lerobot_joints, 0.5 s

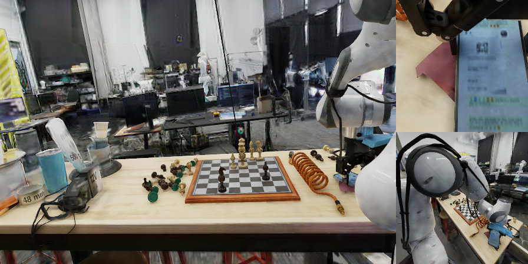R joints -15 3 -20 -141 2 145 -38, 394 -273 13, -1 0 -100, 2 -100 0, 79. Camera -217 432 441, 94 -25 -24, -28 -95 -10
{"j1.pos": -14.7, "j2.pos": 3.3, "j3.pos": -19.8, "j4.pos": -140.8, "j5.pos": 2.4, "j6.pos": 144.8, "j7.pos": -37.6, "grip.pos": 89}

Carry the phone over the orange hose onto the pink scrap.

{"j1.pos": -14.6, "j2.pos": 3.0, "j3.pos": -20.0, "j4.pos": -140.8, "j5.pos": 2.2, "j6.pos": 144.5, "j7.pos": -37.5, "grip.pos": 100}
